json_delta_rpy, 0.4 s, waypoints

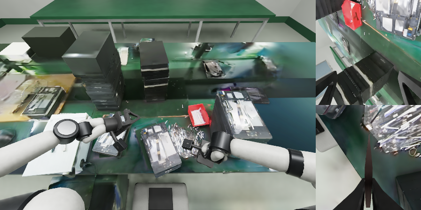R 256 -196 106, 0 -2 -100, 91 -42 1, 9. L 378 133 252, 44 -66 -61, -9 64 -76, 85. Camera 115 15 751, 58 0 -81, 0 -100 -1

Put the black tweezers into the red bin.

{"right": {"position": {"x": 129.9, "y": 45.4, "z": 16.6}, "rotation": {"roll": 6.2, "pitch": -23.2, "yaw": 12.0}, "grip": 0.08}, "left": {"position": {"x": 0.1, "y": 0.3, "z": 0.0}}}
